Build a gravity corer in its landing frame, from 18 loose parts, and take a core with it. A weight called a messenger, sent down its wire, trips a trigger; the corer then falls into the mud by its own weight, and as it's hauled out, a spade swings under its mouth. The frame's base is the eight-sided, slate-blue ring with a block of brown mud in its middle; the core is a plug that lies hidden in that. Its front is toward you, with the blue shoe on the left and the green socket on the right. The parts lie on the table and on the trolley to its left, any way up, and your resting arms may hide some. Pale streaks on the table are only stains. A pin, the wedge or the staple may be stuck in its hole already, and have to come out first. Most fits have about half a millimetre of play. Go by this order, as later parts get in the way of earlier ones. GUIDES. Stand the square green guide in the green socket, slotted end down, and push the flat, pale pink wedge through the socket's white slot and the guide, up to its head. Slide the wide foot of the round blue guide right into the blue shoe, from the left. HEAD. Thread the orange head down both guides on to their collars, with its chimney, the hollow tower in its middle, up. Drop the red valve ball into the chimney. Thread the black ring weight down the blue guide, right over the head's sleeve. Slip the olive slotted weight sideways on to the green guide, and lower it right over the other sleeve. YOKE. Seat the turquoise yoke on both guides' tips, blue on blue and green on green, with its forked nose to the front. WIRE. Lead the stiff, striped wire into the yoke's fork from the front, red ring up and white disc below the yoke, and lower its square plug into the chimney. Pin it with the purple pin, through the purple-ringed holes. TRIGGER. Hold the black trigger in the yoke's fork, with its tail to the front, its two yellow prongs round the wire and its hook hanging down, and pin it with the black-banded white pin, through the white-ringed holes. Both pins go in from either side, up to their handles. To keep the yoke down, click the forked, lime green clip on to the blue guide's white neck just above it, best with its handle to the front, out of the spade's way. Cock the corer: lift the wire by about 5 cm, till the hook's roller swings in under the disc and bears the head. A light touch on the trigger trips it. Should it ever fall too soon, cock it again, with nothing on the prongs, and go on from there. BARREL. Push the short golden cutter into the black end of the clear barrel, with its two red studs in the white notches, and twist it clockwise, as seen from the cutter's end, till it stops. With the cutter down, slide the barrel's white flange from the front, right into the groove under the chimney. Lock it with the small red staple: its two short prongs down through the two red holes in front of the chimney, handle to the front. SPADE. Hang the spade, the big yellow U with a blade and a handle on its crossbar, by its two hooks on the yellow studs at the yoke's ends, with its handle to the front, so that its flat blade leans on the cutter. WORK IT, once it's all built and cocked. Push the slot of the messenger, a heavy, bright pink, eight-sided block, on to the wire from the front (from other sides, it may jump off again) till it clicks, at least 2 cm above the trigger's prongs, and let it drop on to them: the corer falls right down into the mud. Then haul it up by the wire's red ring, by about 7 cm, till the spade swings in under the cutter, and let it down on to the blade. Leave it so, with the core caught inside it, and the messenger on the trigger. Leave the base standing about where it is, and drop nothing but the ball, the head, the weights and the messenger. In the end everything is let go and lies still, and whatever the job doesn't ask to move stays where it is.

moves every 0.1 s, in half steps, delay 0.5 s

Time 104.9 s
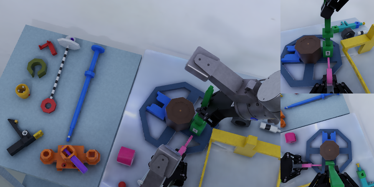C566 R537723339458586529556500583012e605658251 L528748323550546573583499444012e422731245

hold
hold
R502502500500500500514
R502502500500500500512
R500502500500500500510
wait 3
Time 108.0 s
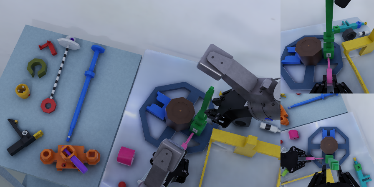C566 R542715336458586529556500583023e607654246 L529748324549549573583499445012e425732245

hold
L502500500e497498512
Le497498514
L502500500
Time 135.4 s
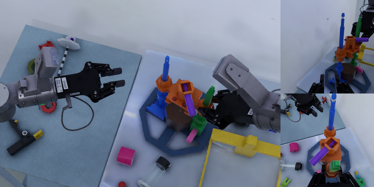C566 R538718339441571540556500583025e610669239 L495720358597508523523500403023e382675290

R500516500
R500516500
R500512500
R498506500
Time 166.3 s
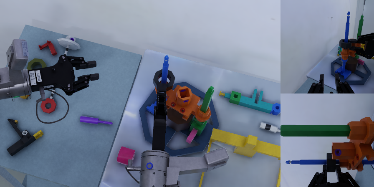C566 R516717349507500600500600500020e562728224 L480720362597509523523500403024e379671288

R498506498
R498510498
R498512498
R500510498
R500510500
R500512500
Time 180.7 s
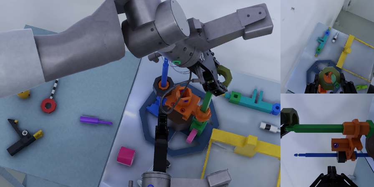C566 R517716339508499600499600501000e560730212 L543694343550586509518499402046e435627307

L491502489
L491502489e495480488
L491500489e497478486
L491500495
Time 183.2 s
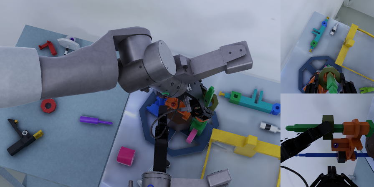C566 R517716339508499600499600501000e560730212 L539716339550586509519500402046e433632309

hold
hold
L498508498
L498514498502498502490
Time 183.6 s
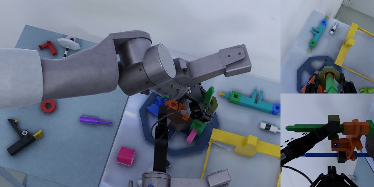C566 R517716339508499600499600501000e560730212 L539717339550586509519500402046e433633310

L498514498
L500510498
L502508498
L500510498
L500510498
L500506500
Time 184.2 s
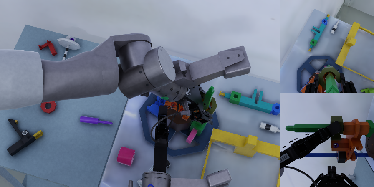C566 R517716339508499600499600501000e560730212 L539719339549586511520501402046e433634310

hold
hold
hold
R500500500500500500531 L500502498498500500514
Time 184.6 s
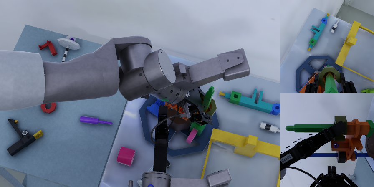C566 R517716339508499600499600501000e560730212 L539720339550586511520501402046e433634310

R500500500500500500531 L500502498498500500512
R500500500500500500524 L500500500500500500511
R500500500500500500506
hold
hold
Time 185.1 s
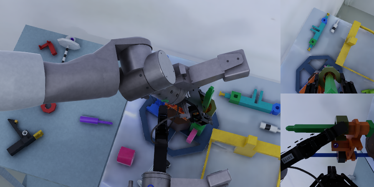C566 R517716339508499600499600501015e560730212 L539720339550586510520501402051e433634311

hold
hold
hold
L490472497
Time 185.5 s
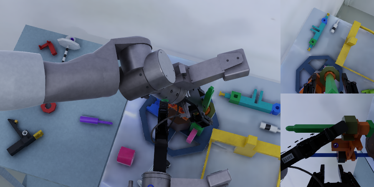C566 R517716339508499600499600501030e560730212 L539720339550586510520501402057e432634310

L479444494
L465430489484496481500
L454436480471490465500
L444454483462484459500
L447464475460486456500e378564481
L447472475458486456500e383574475
L447472475458486456500
L450470477458486456500
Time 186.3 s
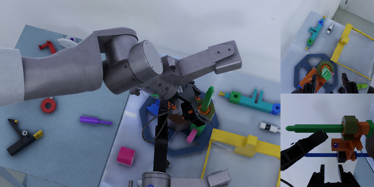C566 R517716339508499600499600501030e560730212 L532708335562579501522484404057e418636308

L448472477458486456500
L446474479458486458500
L444476477458486458500
R505458512517496488500 L446476477460484458500e441550443
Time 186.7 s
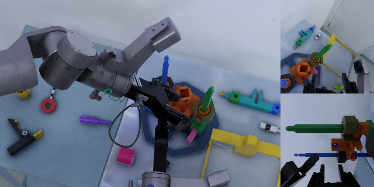C566 R517716339508499600499600501030e560730212 L523703330581557489521454414057e398645303

R510416523532494475500 L446478477458484458500
R519394528539492466500 L467488487474492474500
R519386528543492462500 L486502497491498493500
R520390522544494458500e541482532
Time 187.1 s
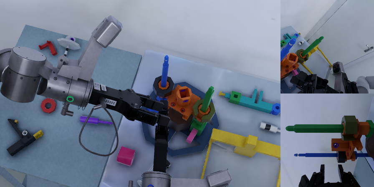C566 R516714339507497600501600503030e562729214 L512695324597521485506424436057e383655293

R516396517544494456500e539480531
R515412511540494454500
R515420509540496452500
R517436506538496450500
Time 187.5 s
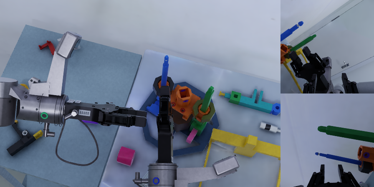C566 R518696343499473596519594527030e567727218 L507692322599504488497414448057e377660287

R516448505535496449500
R519464506531498445500
R521474508529500445500
R527492510527500443500e545462512
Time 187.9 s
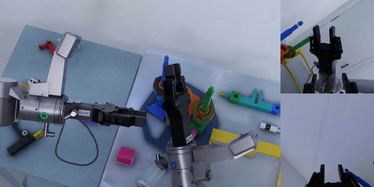C566 R520678344481448583544571555030e577722224 L507692322599504488497414448057e377660287

R531504513525500441500e541460510
R544520520519502442500
R550528521515502440500
R563540524510502439500
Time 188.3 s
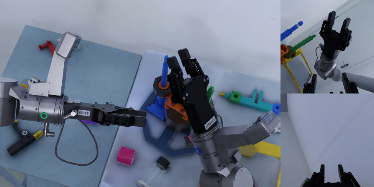C566 R521670345457442569562536569030e587715228 L507692322599504488497414448057e377660287

R571548528506502437500
R585558530500504438500
R593558532496504438500
R601560531489504441500
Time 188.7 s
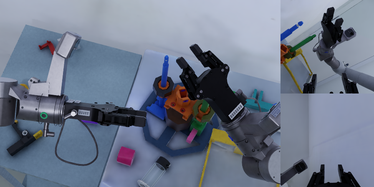C566 R527674347434456561568498573030e596706230 L507692322599504488497414448057e377660287

R603556531483504445500e518456518
R599550527475500448500e511454531
R593544526470500453500
R558538523462496459500
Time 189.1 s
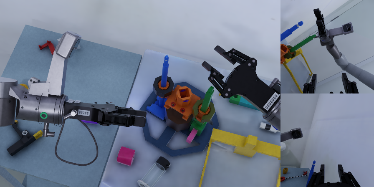C566 R542687352421488560560468573030e603696232 L507692322599504488497414448057e377660287

R526540520455494464500
R491550515455492464500
R479560510455492466500
R482584502454494462500
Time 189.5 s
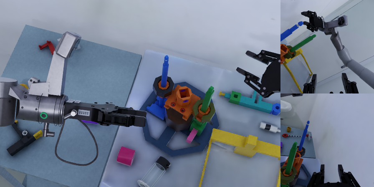C566 R562702356425535556544464582030e605685240 L507692322599504488497414448057e377660287

R494598501456496458500
R516604497464498455500e442462566
R534604495470500453500e439470558
R554590493476502454500
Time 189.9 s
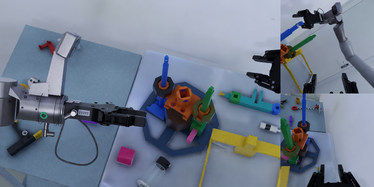C566 R562716357436569534533484593030e599676254 L507692322599504488497414448057e377660287

R550572493482500459500
R530536497492500477500
R510508499497500494500
R504498502
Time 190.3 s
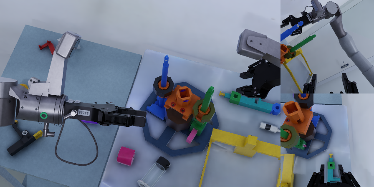C566 R565735356458590515529498596030e589671265 L507692322599504488497414448057e377660287

R504498502
hold
hold
hold
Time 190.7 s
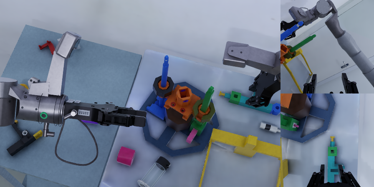C566 R571744355474596507529501596030e583670270 L507692322599504488497414448057e377660287

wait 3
R494530503
R486560505
R482564500
R486548497
R496524498
R498512498
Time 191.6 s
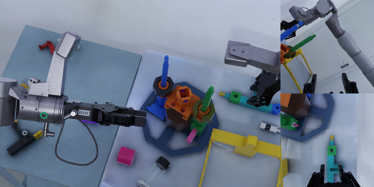C566 R571745356474596509530499596030e581671271 L507692322599504488497414448057e377660287

R500504498
R500504498
R500504498
R500504498
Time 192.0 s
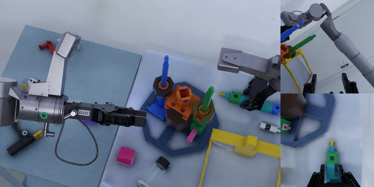C566 R569754356474596508530500596030e577674272 L507692322599504488497414448057e377660287

hold
hold
hold
hold
R500500500500500498469 L500500500500500500475
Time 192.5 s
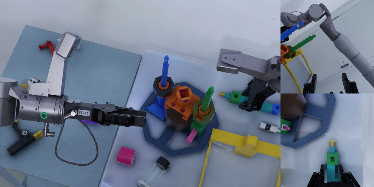C566 R569754356474596508529500596030e577674272 L507692322599504488497414448057e377660287

R500500500500500498470 L500500500500500500475
R500500500500500500481 L500500500500500500483
R500500500500500500483
R500500500500500500483
R500500500500500500483
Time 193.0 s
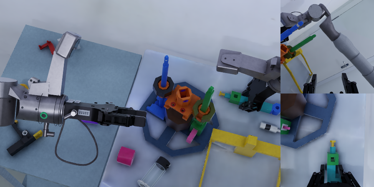C566 R569754356475596508530500596019e577674272 L507692322599504488497414448050e377660287

hold
hold
hold
R500476500
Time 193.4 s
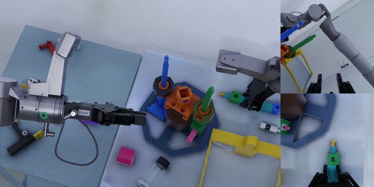C566 R569754356475596507530501596018e578673272 L507692322599504488497414448033e377660287

R500454502 L500500502
R493420513508494499490
R486402517514486499490
R478388522520480496490
R476384524522476496490
R470380519522474496490e525432488
R471380511522474494490e525428484
R476382500523472488490
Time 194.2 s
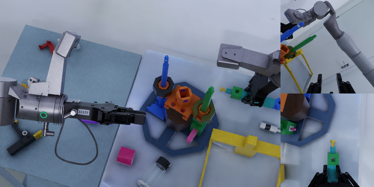C566 R567740357475596511524495597018e583668270 L506692322599504488497415448033e377660287

R469384493523470488490
R462388481523466486490
R459388474523464484490
R458396458524458478490e522422460
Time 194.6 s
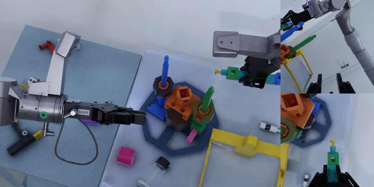C566 R561720360475595519508483598018e588659267 L506692322599504488497415448033e377660287

R455402448524454474490e520416454
R464426439521454468490
R466444437519454464490
R472474434515454462490
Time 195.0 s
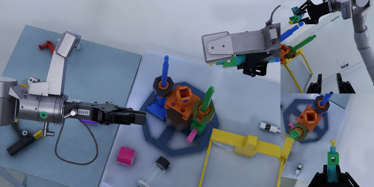C566 R553697355480594528479467592018e593645261 L507692322599504488497415448033e377660287

R476488438512456461490e501444464
R475506450512456461490e491442471
R470508461515454462490
R453518468513450469490
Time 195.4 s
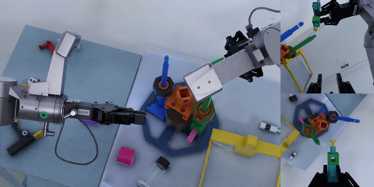C566 R546684344490593536443465575018e596634253 L507692322599504488497415448033e377660287

R439524471514446473490
R435534466510446473490e476466498
R438540458506446473490e472460501
R453540450501446468490
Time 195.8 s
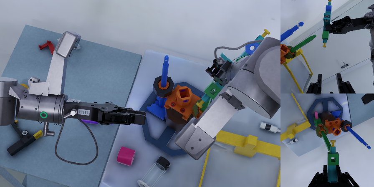C566 R541685335501591542418476552018e596627249 L507692322599504488497415448033e377660287

R461542443495448468490
R472540438487452465490
R486538435483458463490
R481518446473468468490e433450514
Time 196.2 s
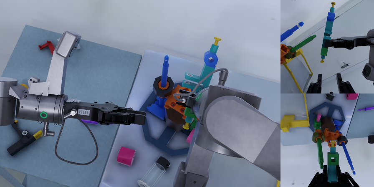C566 R528692329500587549402491516018e593623250 L507692322599504488497415448033e377660287

R472502454463476473490e407440517
R481488488482488484490
R494492505499496494490
R502498504
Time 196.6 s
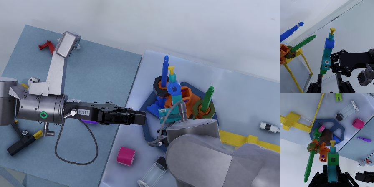C566 R523700317505590543403515481018e586618252 L507692322599504488497415448033e377660287

hold
hold
hold
L528504495502498502500
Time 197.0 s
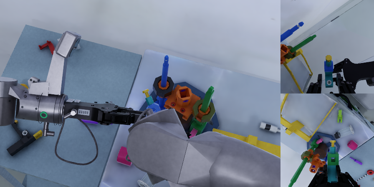C566 R519701310512595529408522468018e576611254 L507692322599504488497415448033e377660287

L556506493
L553502487
L537502491
L518502496
L506502497
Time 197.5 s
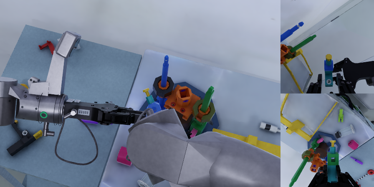C566 R519701311512595529408522468018e576611254 L508693323599504490498415448033e378660288

hold
hold
L500500502500498500467
L500500502500498500467
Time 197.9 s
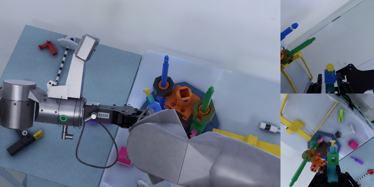C566 R519701311512595529408522468018e576611254 L516693321599504489498415447033e382660293

L500500500500500500479
L500500500500500500480
L500500500500500500480
L500500500500500500480
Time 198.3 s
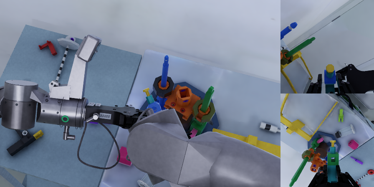C566 R519701311512595529408522468018e576611254 L516693321599504489498415447020e382660293

hold
hold
hold
hold
R500500500500500500514
R500500500500500500512
R500500500500500500510
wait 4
